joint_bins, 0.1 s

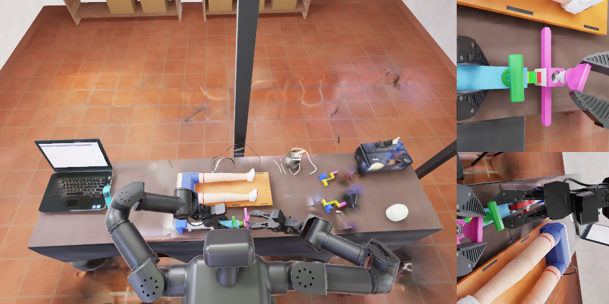R joints -104 -99 144 -138 -47 1 20, 295 -121 104, 29 81 -50, 94 -35 -2, 36. L joints -107 39 -132 -125 76 26 -3, 295 -3 23, 0 -50 -86, -100 -1 1, 30. Camera -82 -1 1339, 53 -2 -84, -4 -100 0

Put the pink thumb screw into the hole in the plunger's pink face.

128 128 128 128 128 127 128 57 128 128 128 128 128 128 128 44
